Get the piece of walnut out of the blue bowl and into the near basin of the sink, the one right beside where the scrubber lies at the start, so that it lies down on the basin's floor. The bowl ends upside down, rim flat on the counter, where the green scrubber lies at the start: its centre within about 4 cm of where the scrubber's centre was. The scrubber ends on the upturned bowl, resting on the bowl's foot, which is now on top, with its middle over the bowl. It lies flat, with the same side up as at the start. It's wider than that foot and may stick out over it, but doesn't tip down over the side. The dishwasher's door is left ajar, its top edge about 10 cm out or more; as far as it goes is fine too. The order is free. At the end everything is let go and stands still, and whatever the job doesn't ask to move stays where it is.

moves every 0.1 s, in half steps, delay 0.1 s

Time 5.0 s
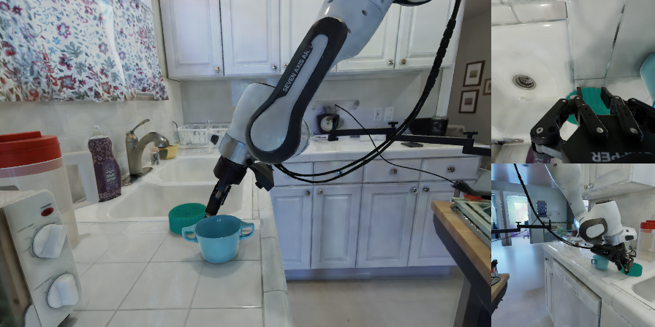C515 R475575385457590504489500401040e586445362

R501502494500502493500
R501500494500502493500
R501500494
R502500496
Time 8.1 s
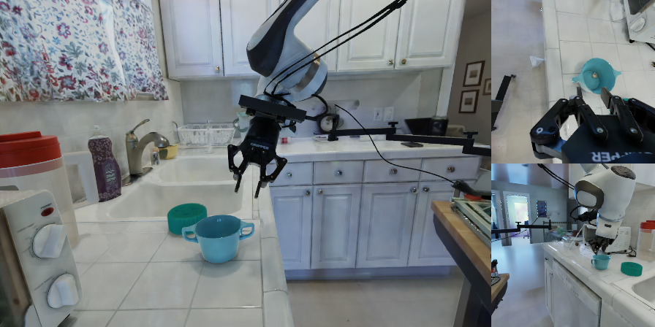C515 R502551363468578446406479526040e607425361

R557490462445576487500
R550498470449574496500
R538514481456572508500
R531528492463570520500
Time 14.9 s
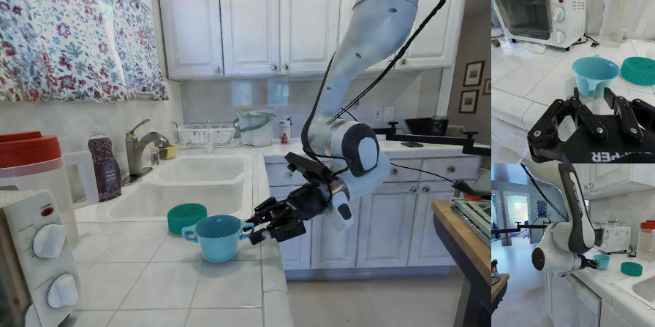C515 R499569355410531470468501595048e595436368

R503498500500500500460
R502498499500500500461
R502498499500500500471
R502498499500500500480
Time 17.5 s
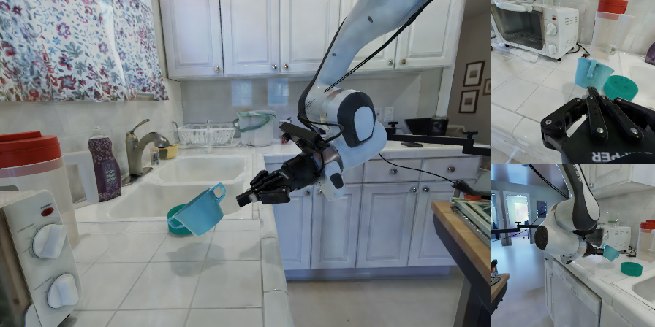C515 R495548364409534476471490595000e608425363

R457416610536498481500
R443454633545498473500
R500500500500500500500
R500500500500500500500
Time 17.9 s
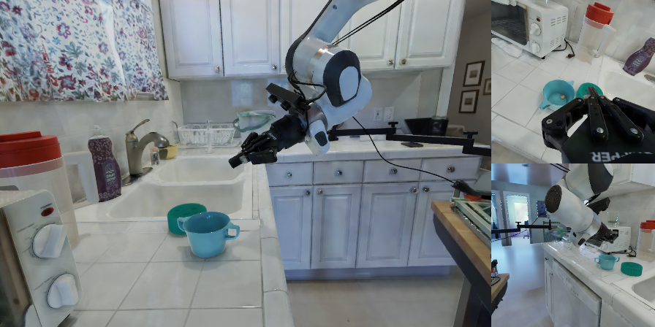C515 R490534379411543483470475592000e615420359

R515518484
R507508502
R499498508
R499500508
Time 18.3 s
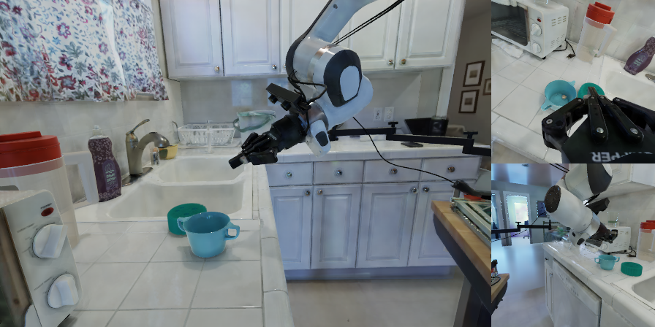C515 R492536376412543482470478593000e615420359

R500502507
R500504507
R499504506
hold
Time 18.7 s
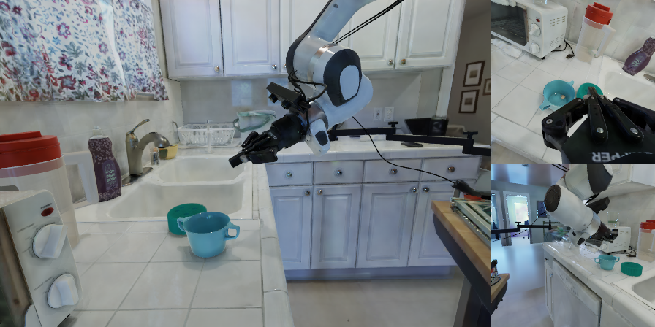C515 R492536377412543482470477593000e616419359

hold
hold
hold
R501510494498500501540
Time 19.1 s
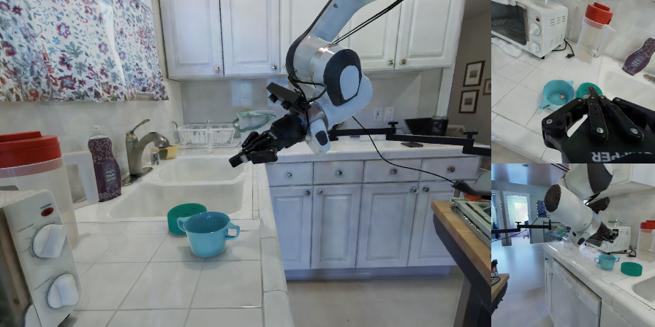C515 R492536377412543482470477592000e616419359

R503516490496500501540
R510532477490502503540
R515548466486506505539
R521568452480510507530
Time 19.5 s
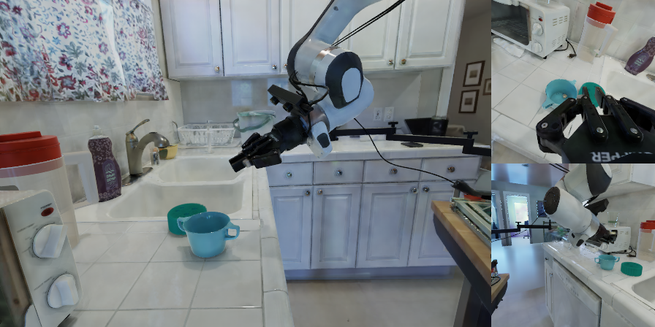C515 R494539374411542480470479593028e614420360

R527584442478512507521
R528594434476512508513
R529596433474512509500
R524586439478512507500
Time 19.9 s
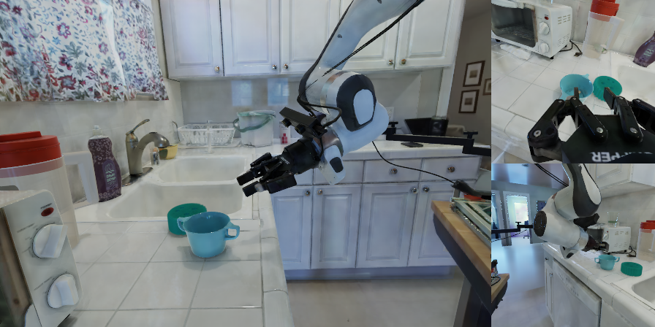C515 R499551365409536480474490596049e609424361

R521578449479512506500
R512556463485510504500
R505540474490508503500
R499522486495506504500
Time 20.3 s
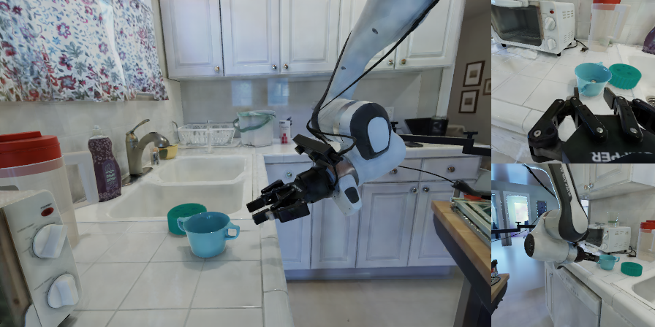C515 R503561358408532479478499597049e603428364

R496510491497506502500
R495504496
R495502496
R495502496
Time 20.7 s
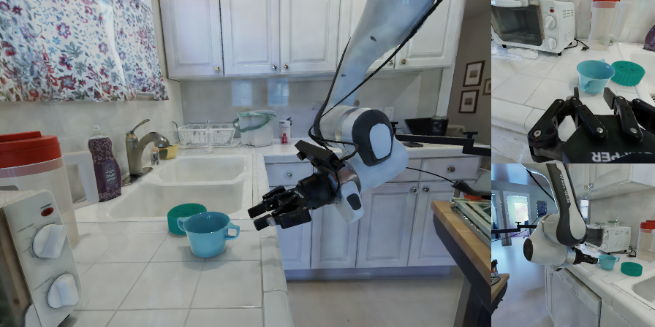C515 R503562358407531480478499598049e601430364

R495502496
R496502495
R498502497
hold
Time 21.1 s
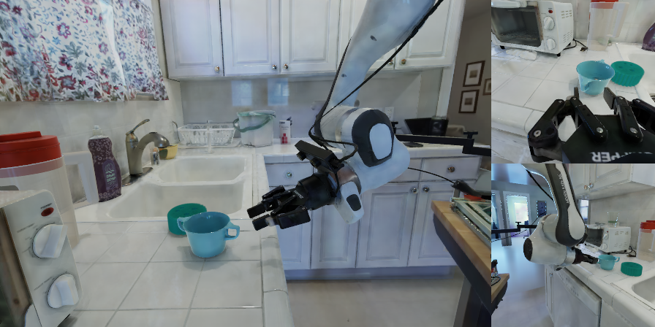C515 R502562357407531481480500598049e601430364

hold
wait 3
R493506498
R488512497
R473524490
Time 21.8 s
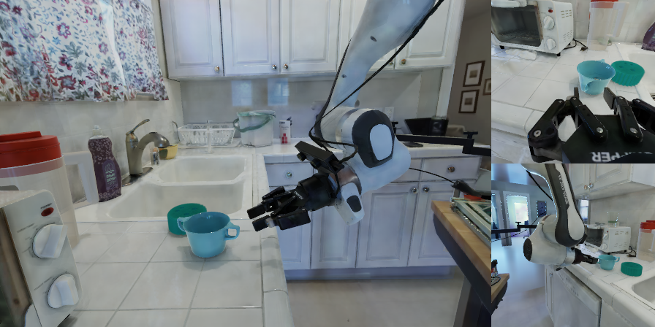C515 R502562357407531482480500598049e600431364

R458534484
R447538483
R441538482
R450530487
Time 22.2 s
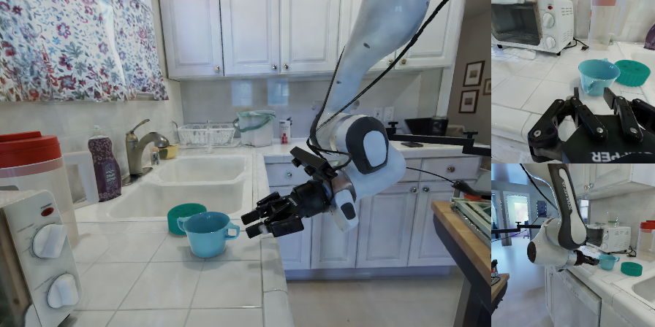C515 R497566355406530482481500598049e596434364

R462524493
R476516498
R486510501e496508511
R490506500e498504511
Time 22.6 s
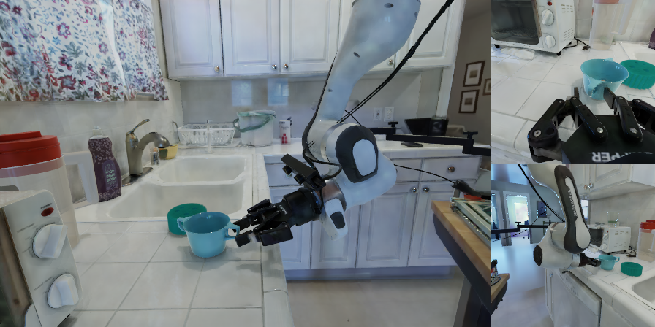C515 R493568354406529481480500598049e593437364

R492506503
R495506506
R494506509501502494500
R496506508
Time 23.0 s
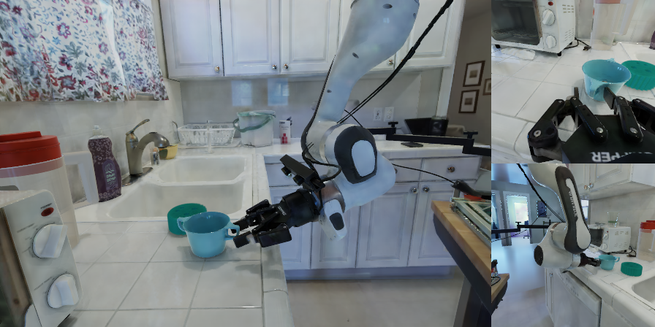C515 R492568353406530481480500598049e593437365

R496504505
hold
hold
hold
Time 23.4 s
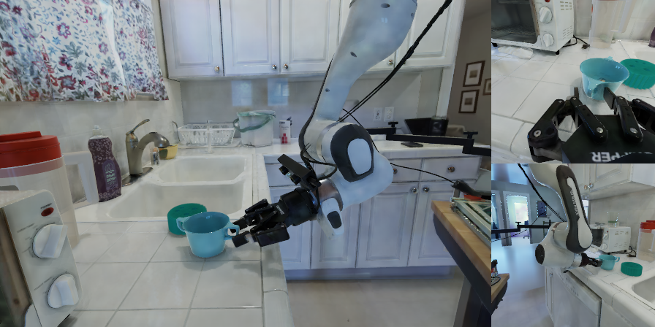C515 R492569354407531482481500598049e593438366

hold
hold
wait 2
R502500499500500500460
R502500499500500500460
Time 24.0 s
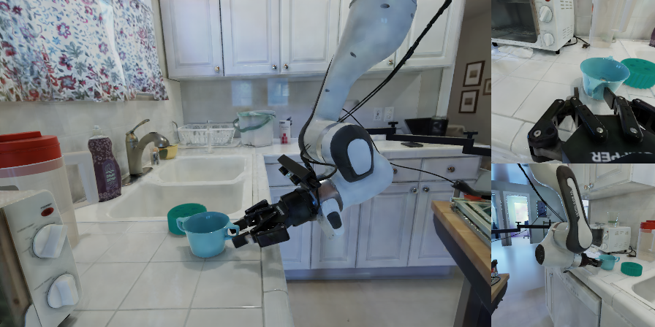C515 R492569354407531482481500598047e593438366

R502500499500500500460
R502500499500500500462
R502500499500500500471
R502500499500500500480
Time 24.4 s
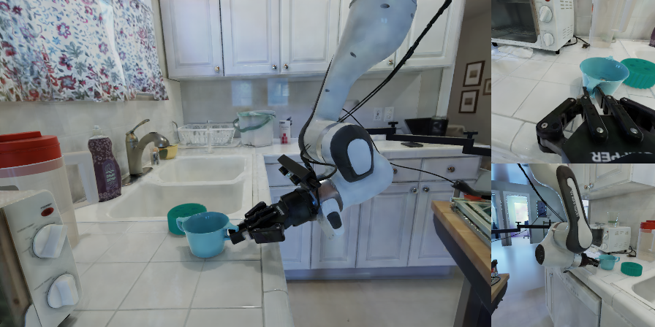C515 R492569354407531482481500598010e593438366

R502500499500500500489
R502498499500500500492
R502498499500500500492
R502498499500500500492
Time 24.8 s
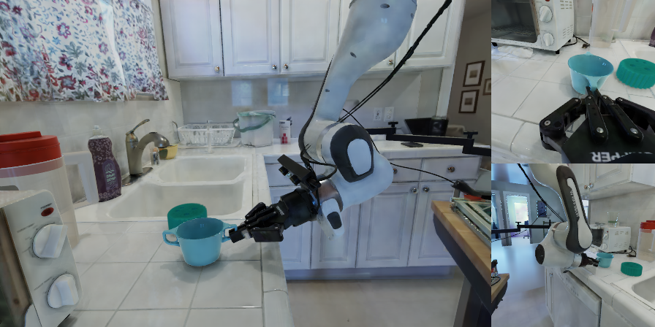C515 R492569354407531482481500598008e593438366

hold
hold
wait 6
R502498499500500500518
R502498499500500500518
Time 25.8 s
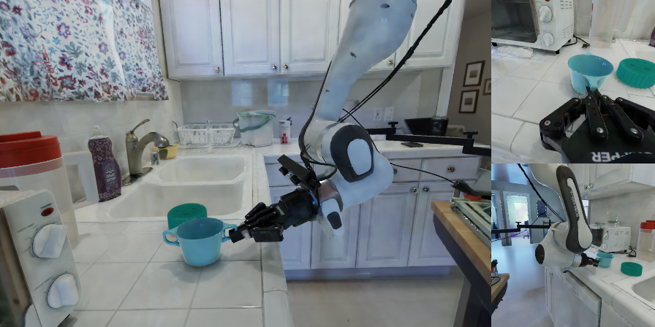C515 R492569354407531482481500598008e593438366

R502498499500498500518
R500498500500498500510
hold
hold
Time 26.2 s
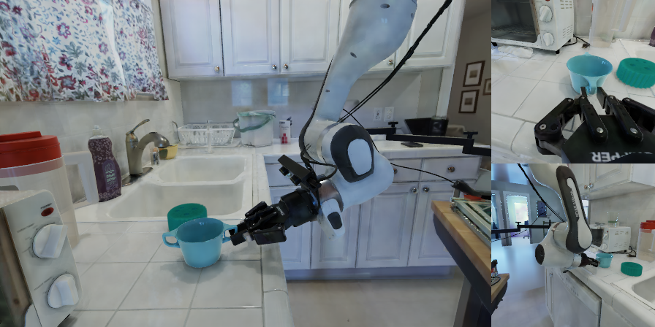C515 R492569354407531482481500598026e593438366

hold
hold
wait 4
R493500500
R486500498
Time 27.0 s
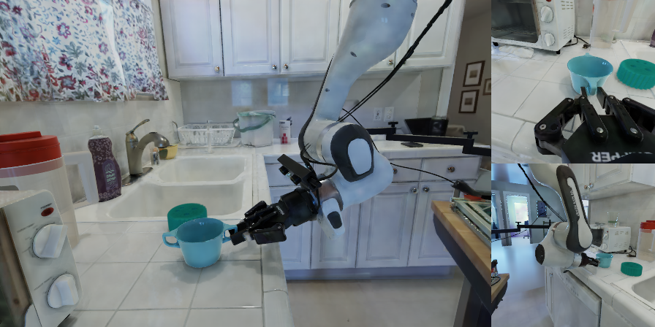C515 R492569354407531481480499598026e593438366

R486502498
R488502497
R492504496
R492506496
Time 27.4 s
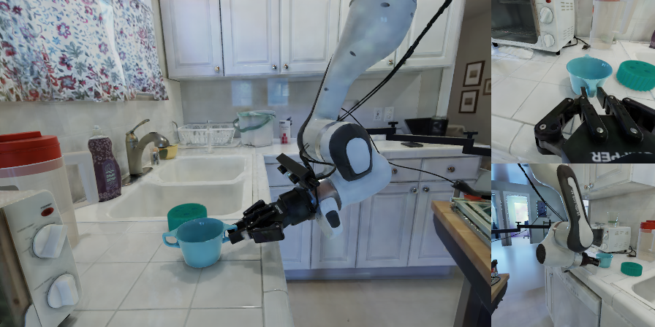C515 R491568354407531481480499598026e593438365

R492506496
R493506498
R495506496
R496506498
R497506500
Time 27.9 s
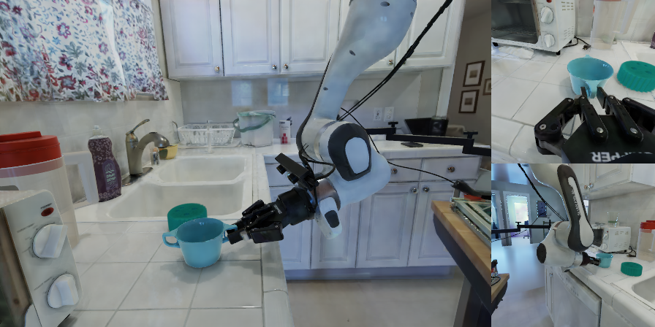C515 R491568354407531481480499598026e593438365

R497506500
R498506501
R498506501
R498504501
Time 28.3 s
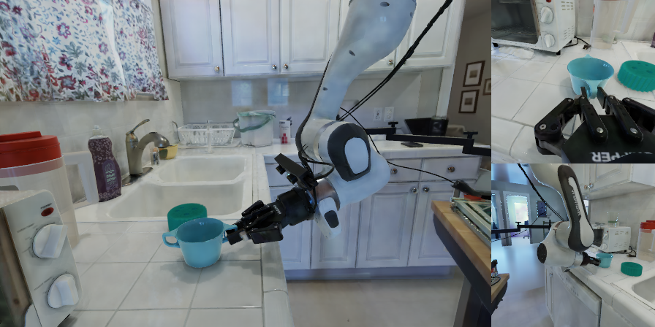C515 R490568353407531481480500598026e593438365

hold
hold
hold
hold
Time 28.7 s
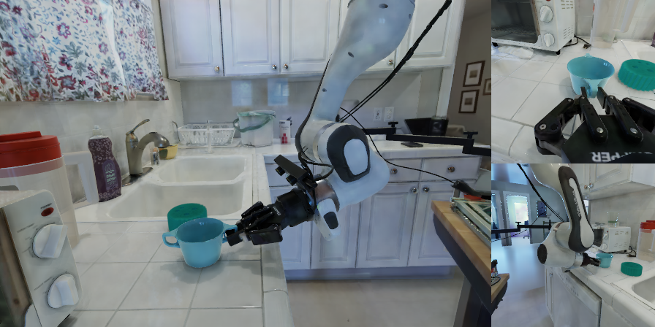C515 R490569353407531481480500598026e593438365

R500500500500502500474
R500500500500502500474
R500500500500502500476
R500500500500502500486
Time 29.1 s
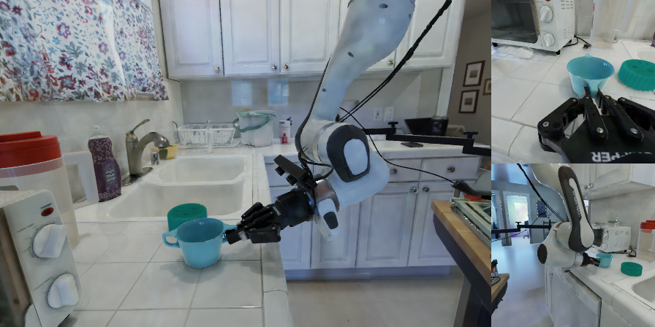C515 R490569354407531481480500598009e592438365

R503500500500502500491
R503500500500502500491
R503500500500500500491
hold
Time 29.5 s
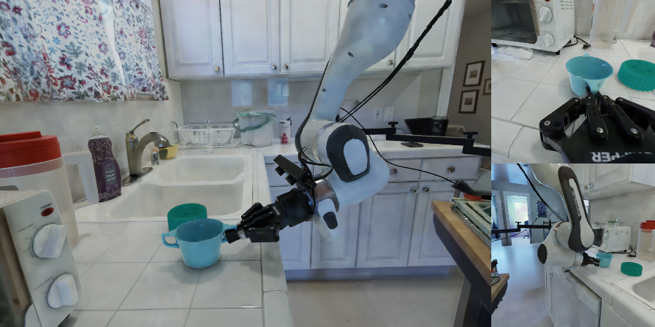C515 R490569354407531481480500598008e593438365

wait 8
R503492500
R503484500
R503468500
R503452500
R502444499
R502440499
R500450497
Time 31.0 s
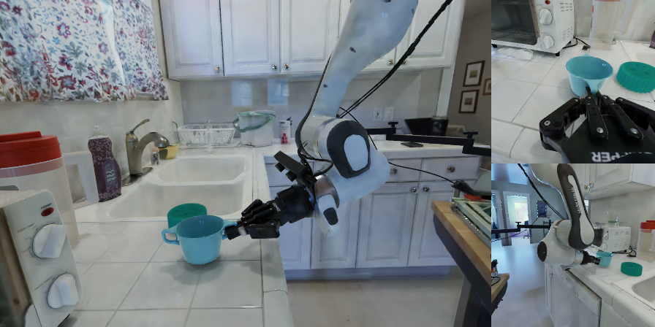C515 R490565354407532482480500598008e594436365

R502464496
R502474496
R502480496
R500482497
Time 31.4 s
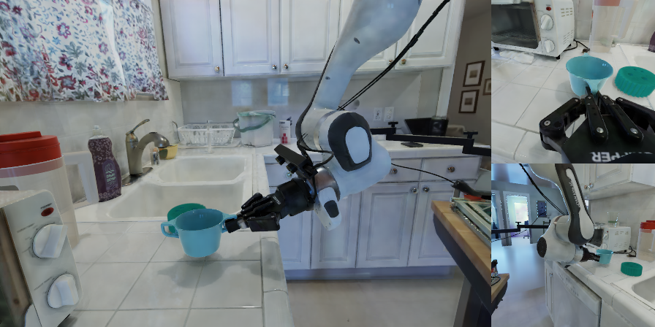C515 R490563354407532482480499598008e596434364

R499480498
R499482498
R500486500
R500492500
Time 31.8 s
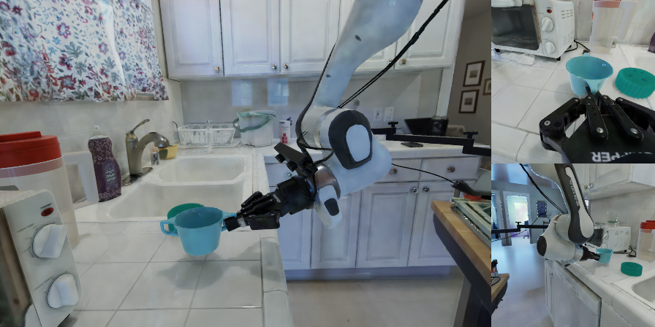C515 R490561353407531481480500598008e597433363

hold
hold
hold
hold
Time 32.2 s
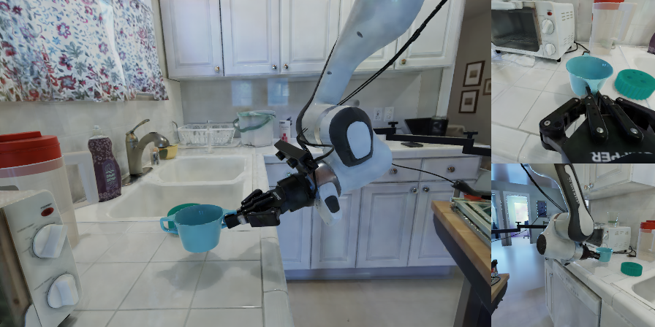C515 R490561353407531481480500598008e598432363

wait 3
R499494498
R500484500
R496460511504500499491
R493436520506502498491
R487406545513502498491
R481384567519502496491
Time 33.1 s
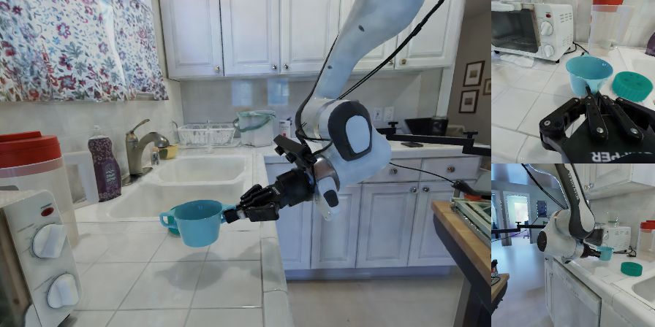C515 R489555356407533483481497598008e602429362

R471386597528502491491
R463394620536502485491
R454424638545498476491
R448454647551496471491
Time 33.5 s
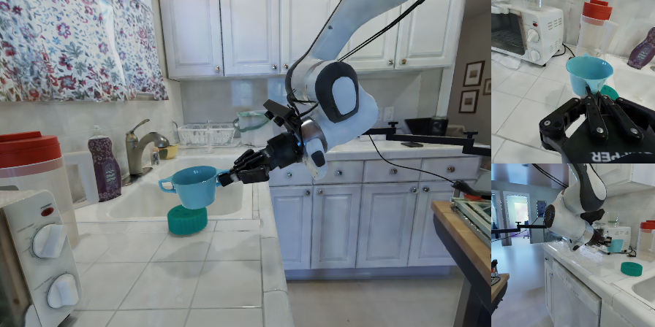C515 R486540372410542489480481596008e609423361

R438478654556494465491
R430498660560492463491
R431512637550494467491
R432524616541496471491
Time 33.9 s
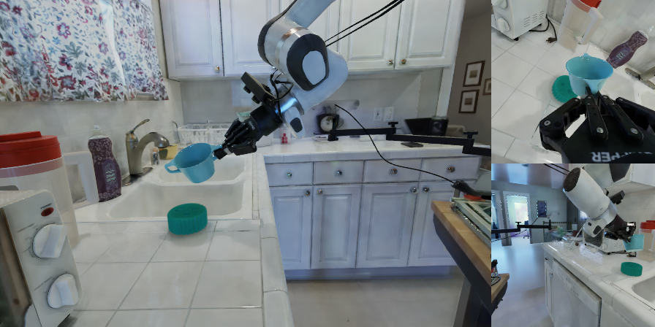C515 R481533396420559502471458586008e608425362

R438532594534496475491
R444532585530496477491
R447526580530496480491
R449524576528498481491
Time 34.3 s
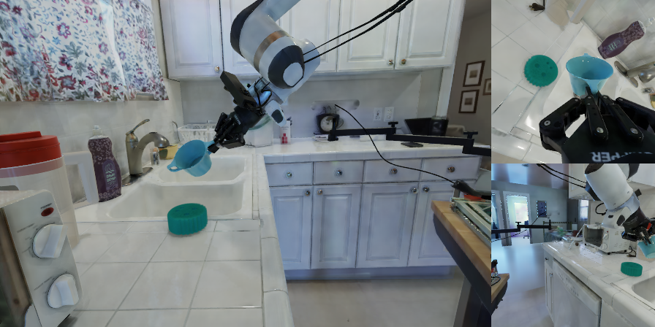C515 R475534411428568512462446575008e601431366

R453524573527498482491
R457526570527498480491
R456544581532494473491
R452560589538490467491
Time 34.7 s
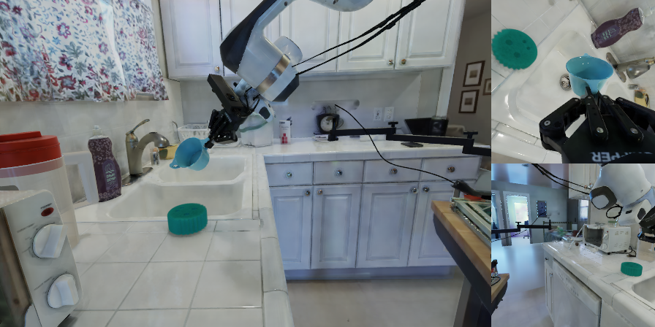C515 R471534425435572523456439566008e594436364

R452600586535486464491
R454632582532484463491
R459662571528482464491
R461678564524480465491
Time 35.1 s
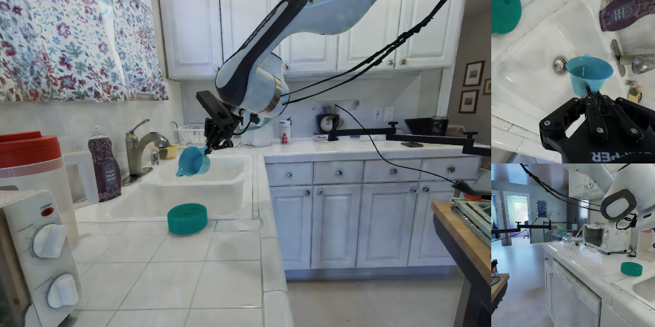C515 R468546438446577533443437553008e584448359

R464678555523480468491
R463670548523478468491
R466662538525476466491
R468654531528474467491
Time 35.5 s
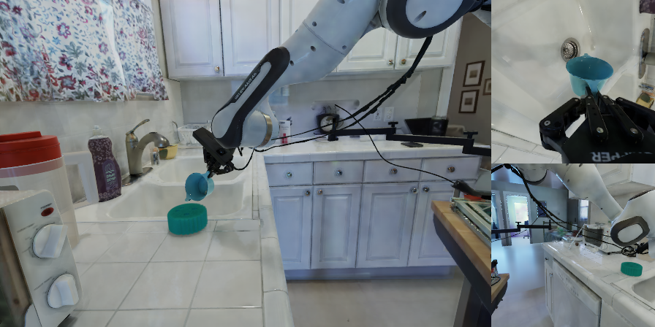C515 R467569448455581538430442541008e575467361

R470634520529468466491e473646510
R473618510530464463491e483632510
R476588501529458458491
R481560502529452456491
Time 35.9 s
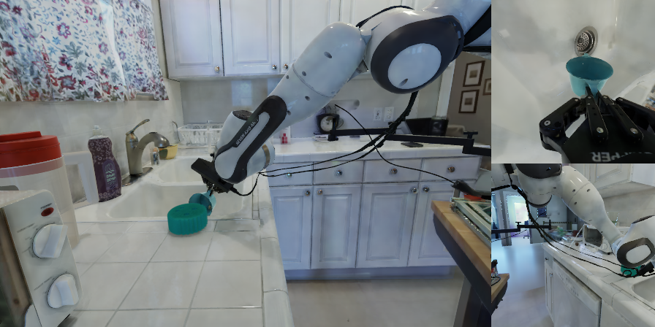C515 R466586452462581544416450521008e572483362

R483536498528448451491
R488526494530442447491
R490522490531440444491
R493522488531438444491
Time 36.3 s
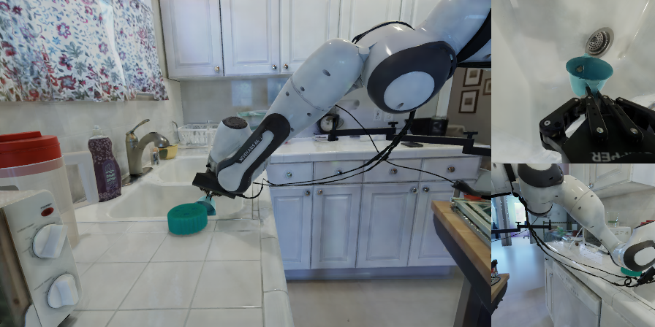C515 R465588453468582548406467493008e571488363

R498524487529444446491
R500526487527448450491
R500526487521460459491
R500524487516468465491
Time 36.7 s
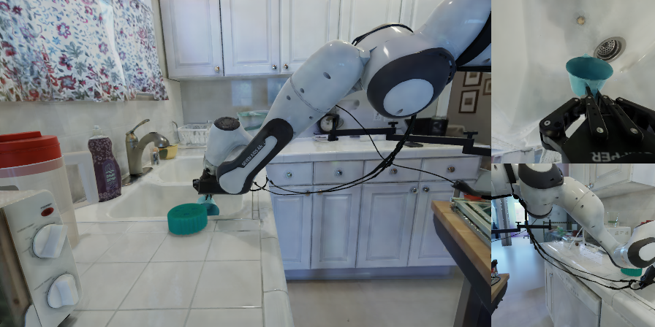C515 R464588453472581551406488468008e571490363

R502522489511478474491
R502520489507484480491
R502520489505488484491
R502520489504490485491
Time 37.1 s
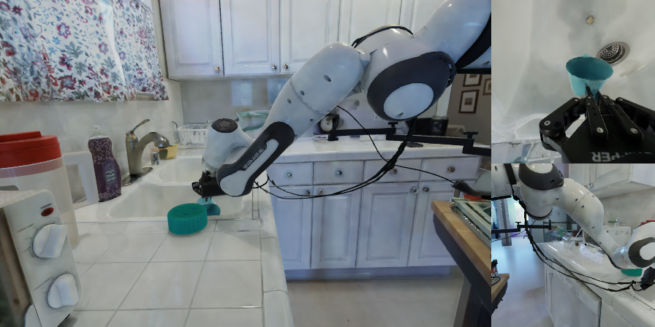C515 R464588453473581552408494462008e571491363

R502520489504492485491
R502520489504492485491
R500518490503494488491
R498512491502496493491
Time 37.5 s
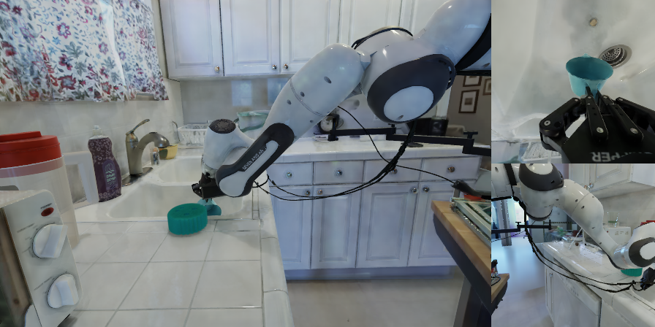C515 R464590452476582553408499460008e571492363

R499508496
hold
hold
R502496503
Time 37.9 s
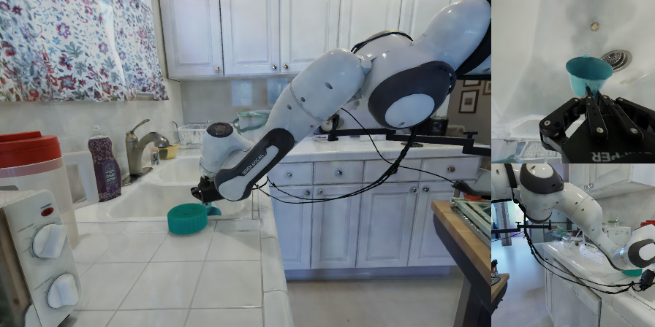C515 R464591451477581553409501459008e571494362

R501496502
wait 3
R500486497501500502491
R500472497504500505491
R501436494513500508491
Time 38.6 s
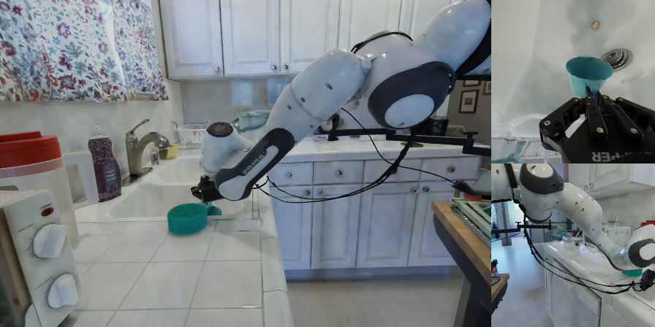C515 R464591452477581554409501459008e571493362

R500404490521500512491
R508376477525504514491
R518362464525508516491
R530352447521512514491
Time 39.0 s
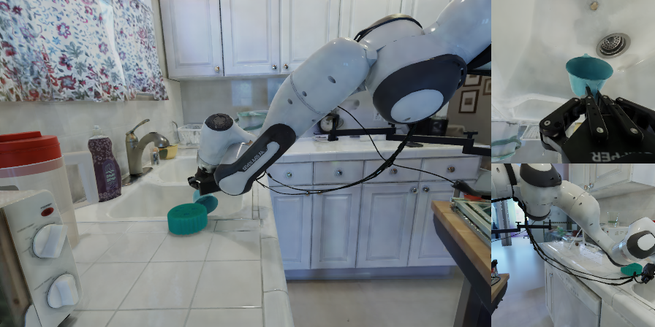C515 R461575452473573563409503458008e570488353

R542348436520514513491
R550346427517516512491
R557348419517516512491
R569384408510510510491
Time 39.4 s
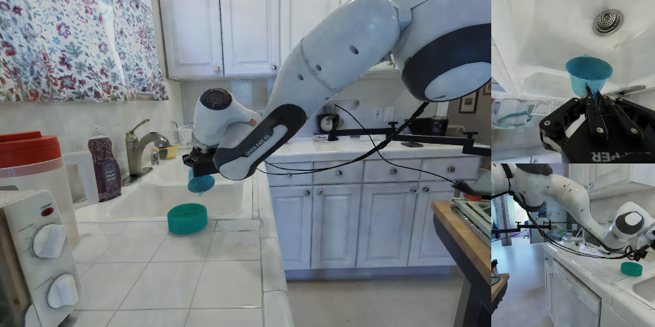C515 R462551443472563573407502463008e572478335

R577416399506504508491
R586460388501494504491
R588488381501486504491
R590502374499480506491
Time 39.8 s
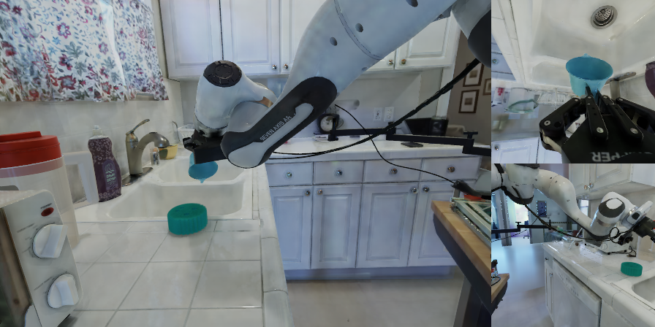C515 R469541427470559575408502462008e579470317

R591508369499476506491
R592506366498474504491
R590502367498474504491
R589500365497472502491
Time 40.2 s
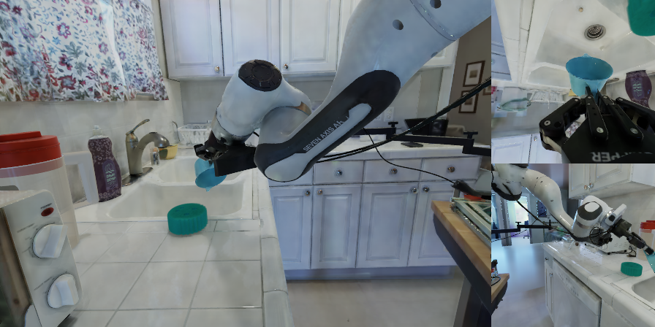C515 R478543410462557573412503452008e588465304

R588498364495472504491
R584502372495472504491
R579506378495474504491
R568516404495480504491
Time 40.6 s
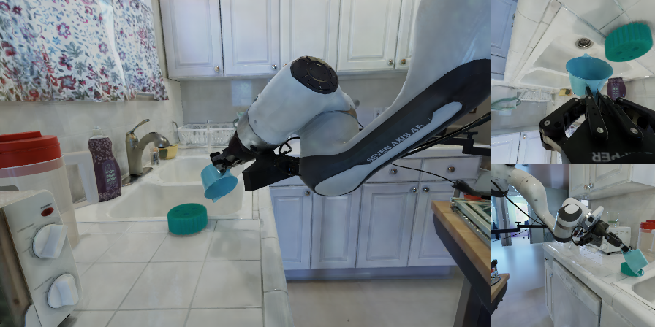C515 R489544389452556567420503440008e601461292

R557524427495486504491
R549532445494492505491
R543540455495494506491
R540544457495496506491
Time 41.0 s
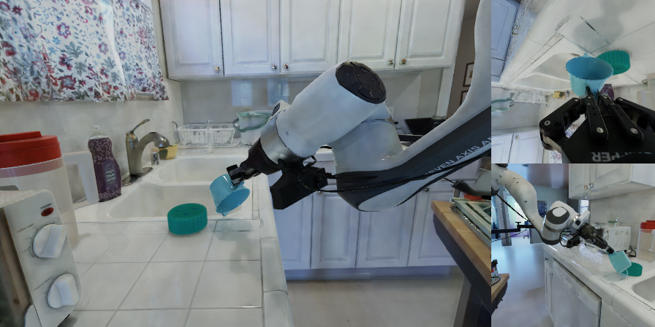C515 R496550379450558565423504436008e608461286

R539542458496496508491
R540550457498498507491
R545562453496498505491
R545572453496498505491
